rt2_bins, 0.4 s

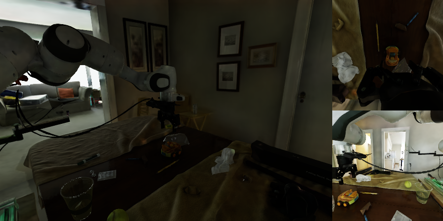R 735 161 148, -1 0 -100, -3 100 0, 89. Camera 167 -456 479, 65 72 -25, 74 -67 -2

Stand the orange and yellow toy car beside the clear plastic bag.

0 128 128 128 128 128 128 0
